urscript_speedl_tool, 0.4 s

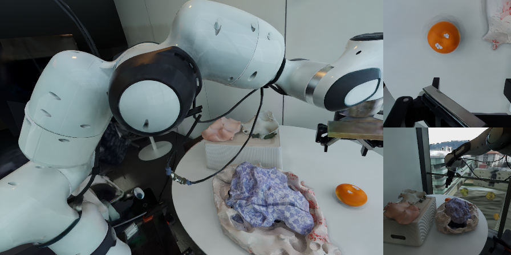R 424 361 430, 16 97 20, -83 2 55, 84. Camera 567, -8 39 92, 98 20 0

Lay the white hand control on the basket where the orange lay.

speedl(in_tool([0.068, 0.208, -0.072, -0.03, 0.15, -0.33]), a=5)
rq_move(20)
